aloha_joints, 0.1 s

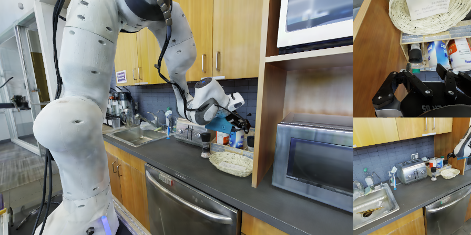R joints -29 15 14 -140 4 202 -10, 632 -182 210, 71 -18 -68, 24 97 -1, 69. Camera -118 -436 421, 73 66 -18, 66 -75 -3
[-0.512, 0.255, 0.244, -2.438, 0.074, 3.521, -0.169, 0.79]

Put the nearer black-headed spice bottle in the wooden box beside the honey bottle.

[-0.522, 0.239, 0.252, -2.452, 0.067, 3.514, -0.158, 0.79]
